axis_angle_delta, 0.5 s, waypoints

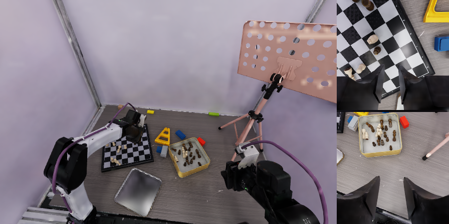R 183 -239 267, 80 29 -52, 34 -94 0, 45. L 397 181 88, 50 -11 -86, -20 -98 1, 26. Camera -89 -22 828, 71 5 -71, 9 -100 3

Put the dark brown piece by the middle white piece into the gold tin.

right position: 0.0 0.0 0.0; rotation: -0.56 0.71 -0.43 0.1; gripper: 4.5
left position: 0.6 2.5 1.5; rotation: -0.03 -0.39 0.92 6.2; gripper: 2.7
